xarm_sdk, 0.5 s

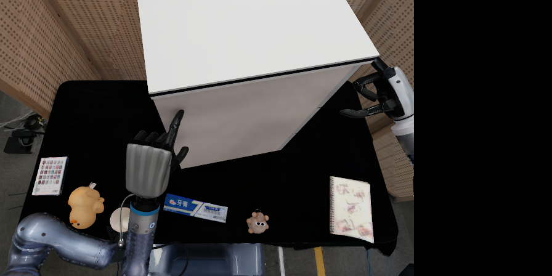R 491 -330 488, -7 99 11, 90 2 43, 95, tips -12 80 134, -17 159 142, -21 85 84, -35 80 71, -51 87 61. L 403 18 454, 80 -49 -36, 42 2 91, 90, tips -18 83 133, -12 158 137, 6 84 83, 22 84 71, 39 90 64. Camera 218 -34 886, 38 -1 -93, 0 -100 1
right.set_servo_cartesian([490.6, -329.6, 487.8, 75.7, -63.8, -163.2])
right.set_gripper_position(840)
right.move_thumb(-11.7, 80.2, 134.4)
right.move_index(-16.7, 159.0, 141.6)
right.move_middle(-20.6, 84.9, 83.8)
right.move_ring(-34.8, 80.3, 71.4)
right.move_little(-51.0, 87.5, 60.7)
left.set_servo_cartesian([403.5, 17.6, 454.3, 111.8, 12.6, 63.6])
left.set_gripper_position(801)
left.move_thumb(-17.6, 82.9, 133.3)
left.move_index(-12.3, 157.8, 136.9)
left.move_middle(6.2, 84.1, 83.3)
left.move_ring(22.4, 84.0, 70.8)
left.move_little(39.4, 90.0, 63.7)

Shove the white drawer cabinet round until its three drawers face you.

right.set_servo_cartesian([480.0, -316.1, 493.7, 75.6, -61.8, -160.4])
right.set_gripper_position(842)
right.move_thumb(-11.6, 80.9, 133.9)
right.move_index(-16.5, 159.5, 141.5)
left.set_servo_cartesian([409.4, 32.8, 455.3, 111.4, 13.0, 65.4])
left.set_gripper_position(850)
left.move_thumb(-17.6, 83.5, 132.9)
left.move_index(-12.4, 158.1, 136.8)
